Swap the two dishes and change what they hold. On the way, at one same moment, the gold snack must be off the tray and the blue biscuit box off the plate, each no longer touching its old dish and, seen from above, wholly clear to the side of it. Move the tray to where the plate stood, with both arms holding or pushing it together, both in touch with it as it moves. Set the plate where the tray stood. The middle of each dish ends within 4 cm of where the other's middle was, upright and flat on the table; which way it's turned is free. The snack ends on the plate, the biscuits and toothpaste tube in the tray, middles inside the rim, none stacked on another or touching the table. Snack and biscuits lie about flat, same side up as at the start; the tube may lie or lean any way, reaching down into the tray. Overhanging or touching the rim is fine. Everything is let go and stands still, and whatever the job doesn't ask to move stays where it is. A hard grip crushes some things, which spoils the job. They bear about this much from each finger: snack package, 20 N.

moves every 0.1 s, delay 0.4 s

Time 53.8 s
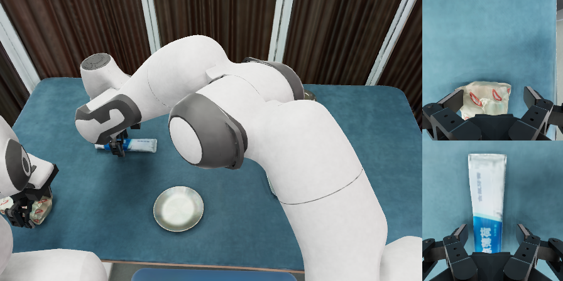C550 R424700414496600506503506400068e505585338 L380700356500600495483495402085e414543308

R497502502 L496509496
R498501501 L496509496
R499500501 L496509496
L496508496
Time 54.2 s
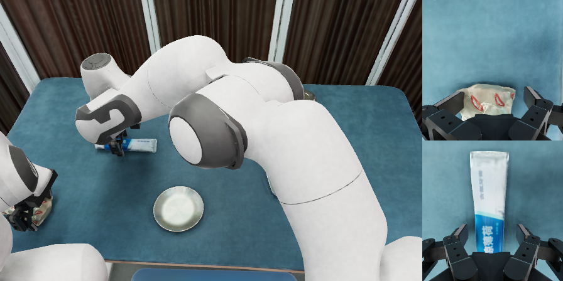C550 R423700414494600507503507400068e505586338 L380701356501600500482500402085e414544309

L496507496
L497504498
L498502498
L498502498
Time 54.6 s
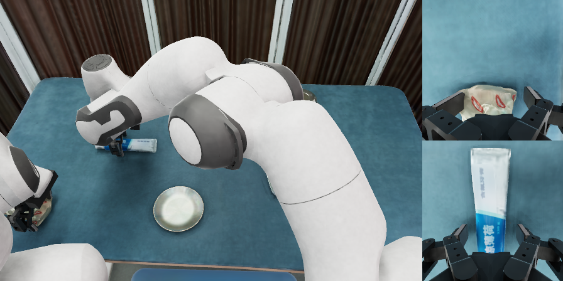C550 R422700415493599507503508400068e505586338 L380703356500600500482500402085e414544310

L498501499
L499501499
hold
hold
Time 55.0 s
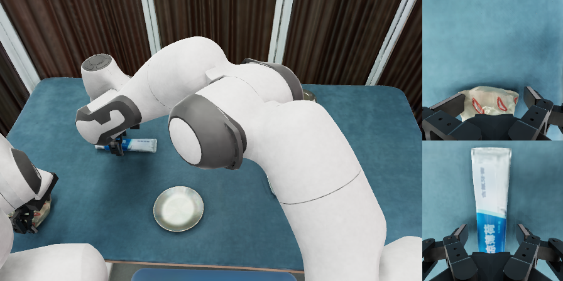C550 R422700415493599508503508400068e505586338 L380703356500600500481500402085e414545312

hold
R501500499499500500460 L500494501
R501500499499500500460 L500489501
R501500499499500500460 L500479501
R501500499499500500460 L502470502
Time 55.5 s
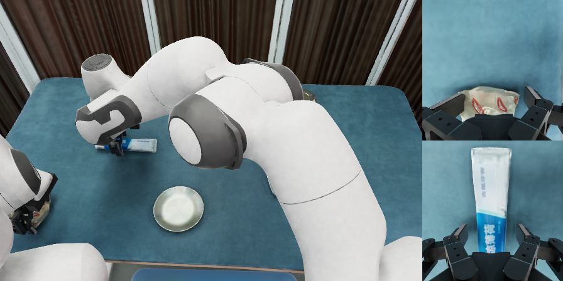C550 R422700415493599508503508400068e505586338 L379704355500600500482500402085e413545312

R501500499499500500460 L503457506500500499500
R501500499499500500460 L503447510500501499500
R501500499499500500461 L490448520492507502500
R501500499499500500461 L477452528484513504500
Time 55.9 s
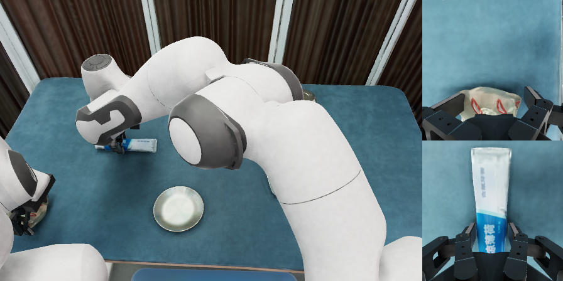C550 R422700415493599508503508400040e505586338 L377702354499600498481497402085e413544309

R501496499 L471462528482514506500
R501492499 L472472527483512506500
R502482498 L483484519489507505500
R502472498 L491491512493504504500
